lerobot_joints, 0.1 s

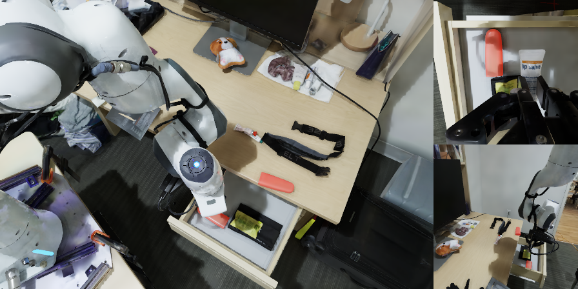R joints -5 35 -12 -133 79 166 -19, 431 -196 8, 17 8 -98, 94 29 19, 14. Camera 231 -433 931, 30 34 -89, 74 -67 0
{"j1.pos": -5.2, "j2.pos": 34.7, "j3.pos": -12.4, "j4.pos": -133.2, "j5.pos": 79.3, "j6.pos": 165.8, "j7.pos": -19.0, "grip.pos": 16}

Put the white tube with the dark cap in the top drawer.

{"j1.pos": -7.7, "j2.pos": 44.6, "j3.pos": -9.0, "j4.pos": -124.7, "j5.pos": 88.1, "j6.pos": 168.1, "j7.pos": -27.4, "grip.pos": 0}
